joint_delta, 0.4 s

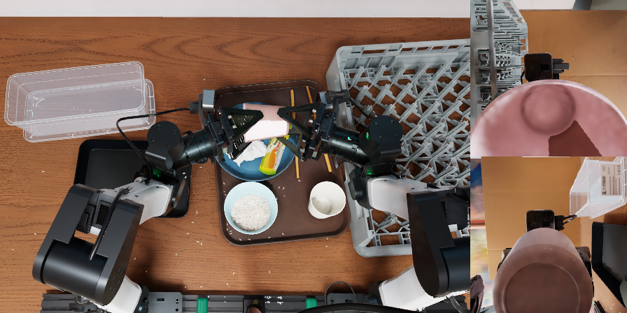R joints 9 100 33 66 -63 91, 346 -51 209, 33 94 -1, -2 0 -100, 91. L joints -19 99 33 66 50 -91, 342 3 216, 38 -93 0, 0 0 100, 74. Camera 26 39 914, 34 0 -94, 0 -100 0

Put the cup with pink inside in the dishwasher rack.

R508504499503502499500 L498512501495506500459
